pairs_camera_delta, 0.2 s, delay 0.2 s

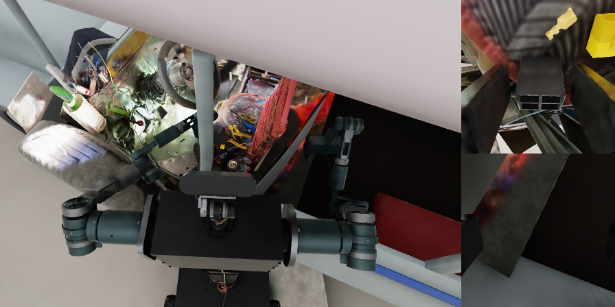R 391 15 1271, -2 45 89, 100 1 2, 80. L -92 -35 1417, 9 59 80, 92 25 -29, 39. Camera 1263, 1 -47 -88

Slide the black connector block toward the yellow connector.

L: position x=+2 y=+5 z=+4 rotation rx=+0.0 ry=+0.2 rz=+0.5 grip=-24
